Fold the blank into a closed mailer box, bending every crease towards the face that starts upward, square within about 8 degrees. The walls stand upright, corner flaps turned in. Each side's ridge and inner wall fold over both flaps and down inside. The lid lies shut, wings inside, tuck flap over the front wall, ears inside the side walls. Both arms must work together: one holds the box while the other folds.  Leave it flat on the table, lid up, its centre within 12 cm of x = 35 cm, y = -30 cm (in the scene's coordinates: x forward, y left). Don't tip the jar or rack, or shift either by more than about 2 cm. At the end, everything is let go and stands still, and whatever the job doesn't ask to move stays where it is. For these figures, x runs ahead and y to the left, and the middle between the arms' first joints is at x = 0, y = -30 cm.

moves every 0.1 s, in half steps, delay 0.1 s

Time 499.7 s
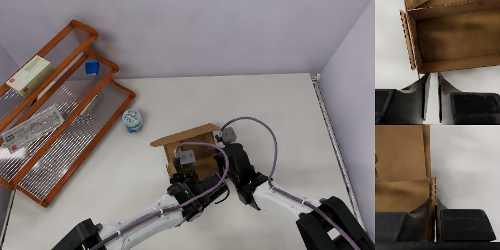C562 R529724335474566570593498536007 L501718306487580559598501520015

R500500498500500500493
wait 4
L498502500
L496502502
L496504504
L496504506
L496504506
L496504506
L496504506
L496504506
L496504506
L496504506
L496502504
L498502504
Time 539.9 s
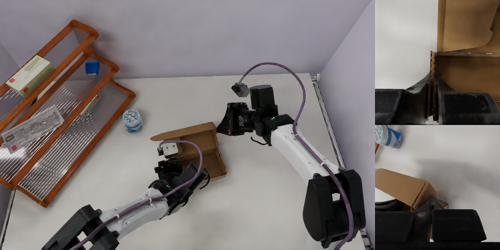C562 R526704356436565541577552537000 L487724323477564573596501529008

R500504498
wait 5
R498500500
R496500500
R496500500
hold
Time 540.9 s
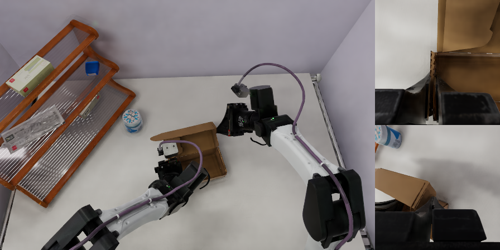C562 R526704356436565540577552537000 L487724323477564573596501529008

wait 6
R508500502
R514500505
R520500505
R528502507
R532496495506504490514
R539490482513508483507
R539484470517510475508
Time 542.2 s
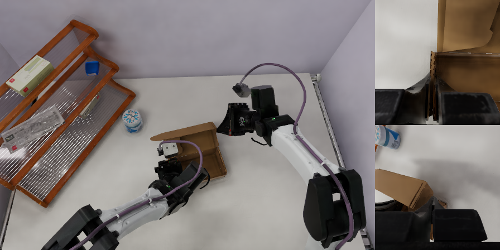C562 R528705355438566541578552535005 L487724323477564573596501529008

R539462470527512471500
R533446477533512469508
R533450477536512468506
R522476467534516464510
R512500457532518461506
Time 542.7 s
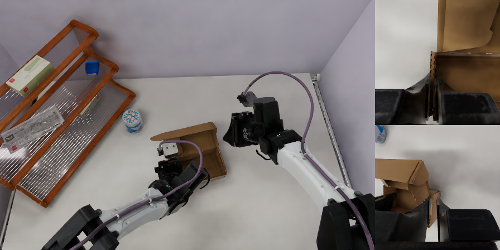C562 R533702347452570553588534534014 L487724323477564573596501529008

R506508466525514469500
R505504476525516473507
R510496490525518477507
R511496486525518477505
R505490484523516481500
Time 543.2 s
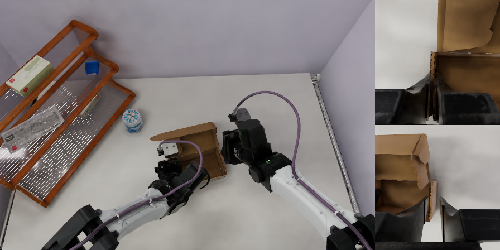C562 R532706337468571562594514532025 L487724323477564573596501529008

R508484498519514489500
R508486506514512491500
R506490510512510493500
R498496506510508492500
R494502502508506492500
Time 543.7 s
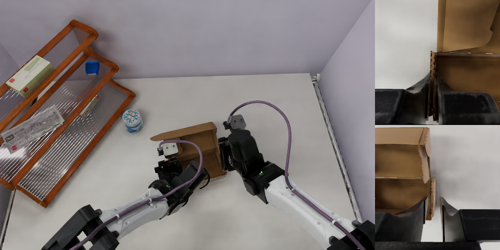C562 R531707335476569569596504529025 L487724323477564573596501529008

R496506500506506492500
R498512500504506492500
R502512502502506494500
R504512504500504496500
R508512504500504496500
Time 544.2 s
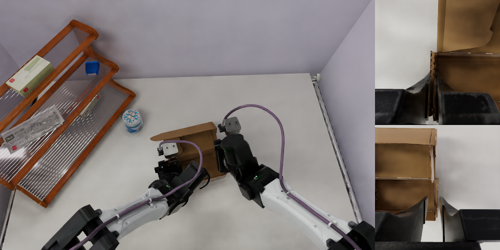C562 R528706334478567571596501529025 L487724323477564573596501529008

R508512504500504496500
R508512504500504496500
R508514504498504496500
R506512502
R506510502
R504502502
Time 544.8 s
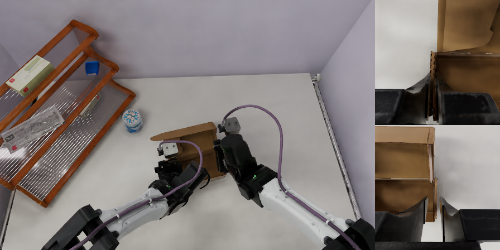C562 R529708335480567571596499528025 L487724323477564573596501529008

hold
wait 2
R500520504
R500538506
R500550508502500502500
R502550508
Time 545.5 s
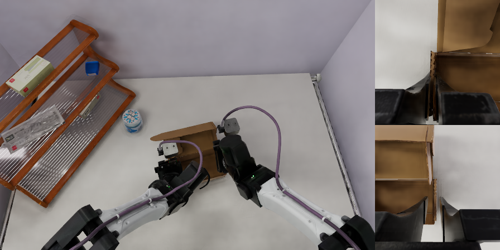C562 R529711335480568571596499528025 L487724323477564573596501529008

R500528510
R495514514506500504500
R493508512506500504500
R498514508
R502514504
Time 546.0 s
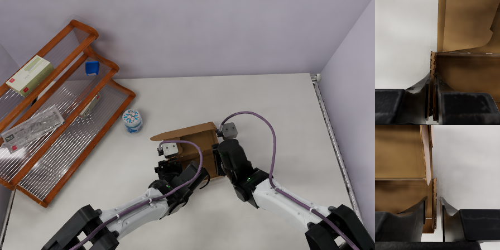C562 R529717335480567571596499528025 L487724323477564573596501529008

R502516504502500502494
R500514506502500502494
R500518506
R502518504
R502512502500500502486
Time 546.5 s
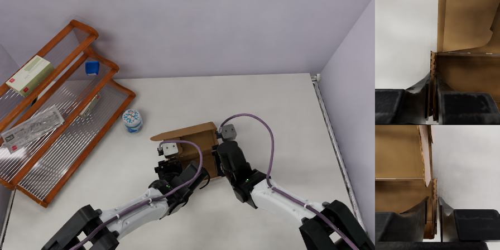C562 R528721336480567571596499528020 L487724323477564573596501529008

R502504502500500502486
R500500504502500502492
hold
hold
hold
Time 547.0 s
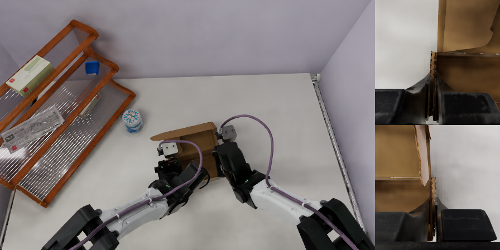C562 R529722336481567572596499527008 L487724323477564573596501529008

hold
hold
hold
L500502496
L500502496
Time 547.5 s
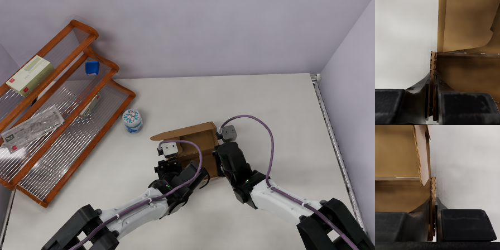C562 R529722336480567572596499527008 L487724323477564573596501529008

L498502496
L500502496
L500502496
L500502496
L500502496
L500500498498502500519
L500498498498502500519
L500494500498502500515
L506486502
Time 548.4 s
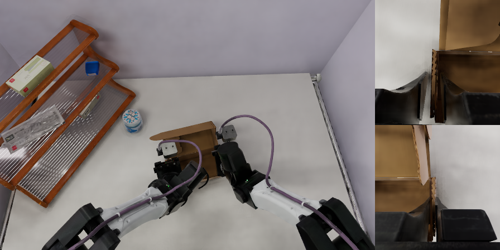C562 R529722336480566572596500527008 L486726323476565572596502529025

L508456502
L508424500498502496500
L510396500496502496505
L512366503498502494500
L525356525497500486521
L532362542489500479518
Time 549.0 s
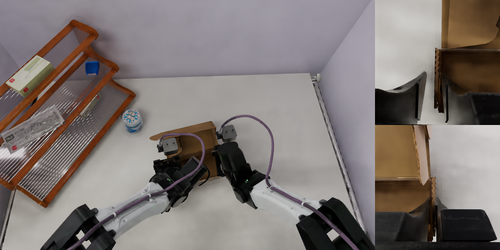C562 R529722336479566572596500528008 L485720321475571566596508528032

L536380554481498479531
L532406550471500481519
L523452521474502491514
L512478495480504497500
L507482478490506500500
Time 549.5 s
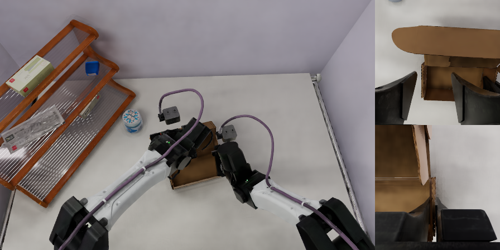C562 R529722336479566572596500528008 L491704333481579558595500530066

L510468490
L518460503508504492500
L520458509512502493500
L519458513512502493500
L515462513512502493500
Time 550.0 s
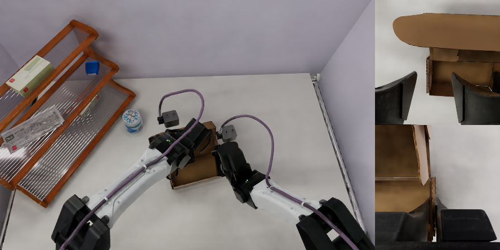C562 R529722336479566572596500528008 L489706329480584551595506529066

L512468509510502494500
L504478504506500496500
L502480504506500496500
L500482504506500498500
L500488504
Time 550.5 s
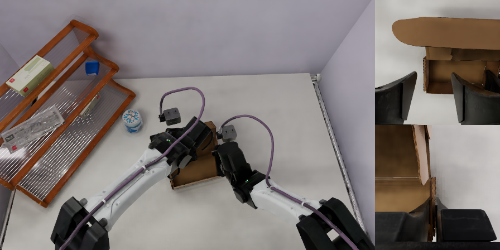C562 R529722336479566572596500528008 L491703330482583553596502529066

L500496504
L498504502
L498506502
L498506502
L498506500
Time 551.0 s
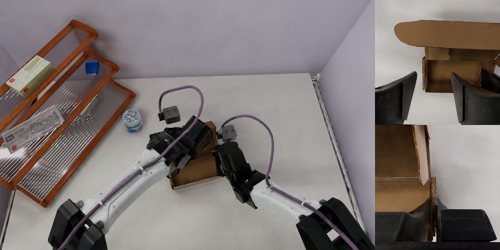C562 R529722336479566572596500528008 L491701330484582555596500529066

L498506500
L498508500
L498508500
L498508500
L498508500
L500508500
L500506500
L497516512
L495524524498502502500
L494530534
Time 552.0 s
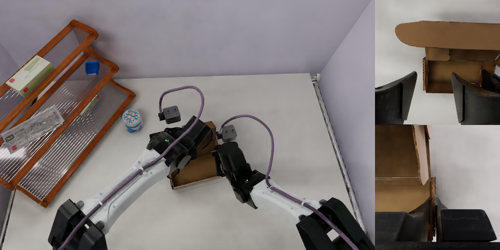C562 R529722336479566572596500528008 L491701331483581556596501528066

L494536536498504502500
L494530534
L497522528
L499520522
L501522520
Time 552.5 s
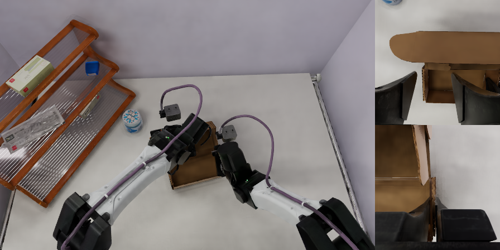C562 R529722336479566572596500528008 L490705335482581556596503526066

L499526518
L497526514
L497526512
L497528512
L498528510
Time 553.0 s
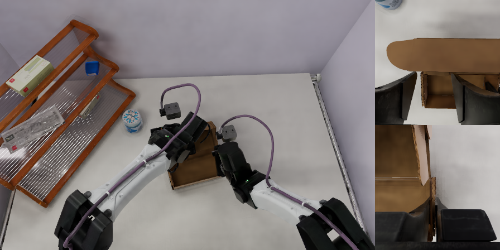C562 R529722336480566572596500528008 L490706337483580557596502526066

L498528506
L498526502494500498500
L498522500494500498500
L498522498494500498500
L496524498492500498500
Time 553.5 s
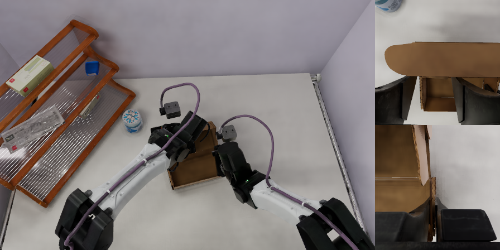C562 R529722336480566572596500528008 L490707339483579558596501526066

L496522496492500498500
L498520496494500500500
L500514494
L502506494
L502502496
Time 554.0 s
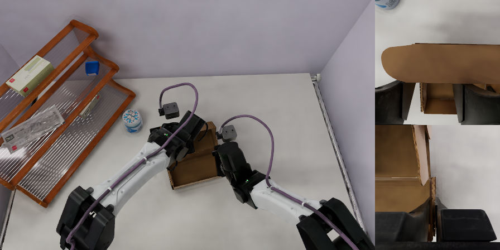C562 R529722336480566572596500528008 L489710339483581556596502527066

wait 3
L498498498
L494498498
L490496498
L490492498
L490486500
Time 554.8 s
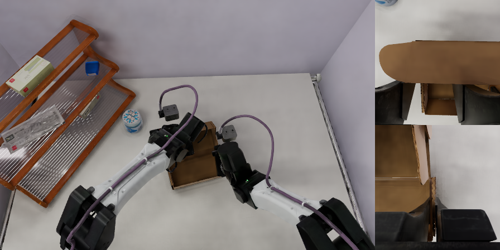C562 R529722336480566572596500528008 L489711338483582555596503527066

L488484497
L486478497
L486472497
L486466495
L486462495
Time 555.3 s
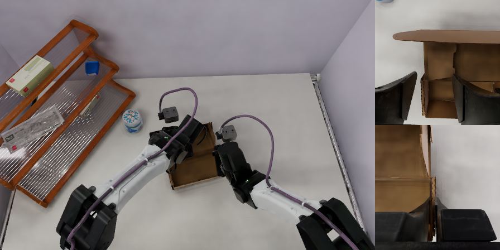C562 R529722336480566572596500527008 L488714337482582554596503526066

L486458495
L486456495
L486454495
L486452493504500496500
L486452493
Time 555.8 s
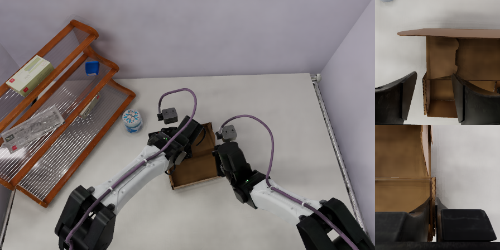C562 R529722336480566572596500527008 L488714336482582554596504526066

L484452493
L484452491
L484454491
L484452491504500498488
L482452491504500498488
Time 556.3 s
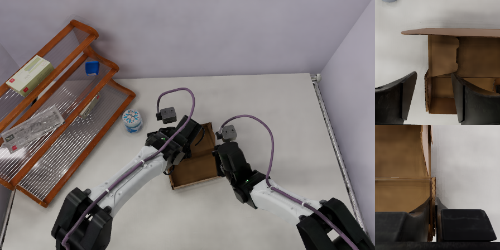C562 R529722336480566572596500527008 L487712336483582554596503526066

L484456491504500498491
L486458493
L486460495
L488462495
L486462495
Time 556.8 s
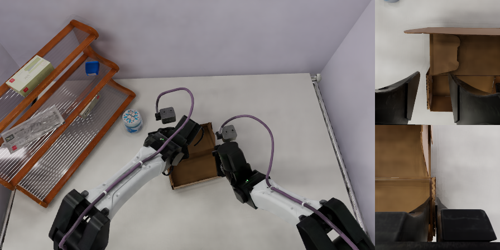C562 R529722336480566572596500527008 L487711335483582555597503526055

L490466498
L492476498
L496492498
L500506498
L500510500
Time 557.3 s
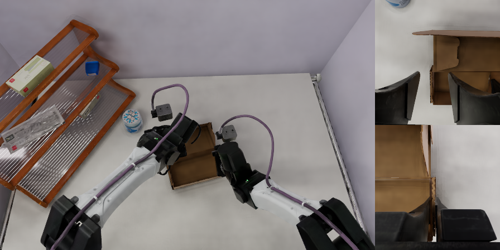C562 R529722336480566572596500527008 L485705335484581556597501526055

L502508500
L502508502
L502508502
L502508502
L502508502
L502508502
L502508502
L502508502
L502508502
L502506502
L502504502
hold
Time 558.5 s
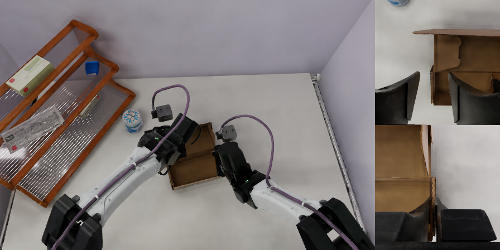C562 R529722336480567572596500527008 L485706335483581556597502526055

L502496502
L502496502
L502496502
L502496502
L502496502
L508496506500512508500
L515496513497522518500
L521494519495532526500
L519494519495536532500
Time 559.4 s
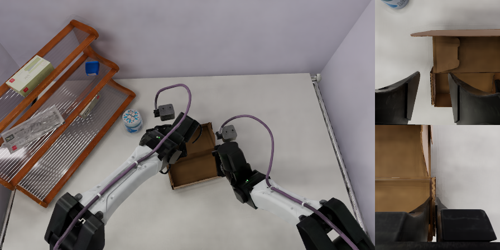C562 R529722336480567572596500527008 L486706336484581556598505522055

L518494511492540536495
L514492509494540540495
L511490513494540540495
L509492512494540542500
L507492512494540542500
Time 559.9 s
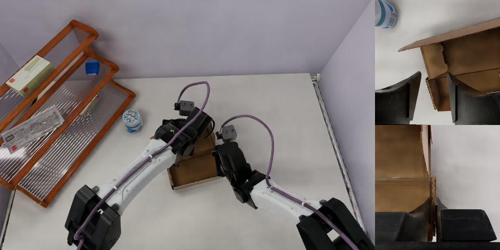C562 R529722336480567572596500527008 L491706340484581557598521498050

L507492512494540542500
L502496506496528536500
L496502502499518532500
L490506498503508526500
L490508498505502524500
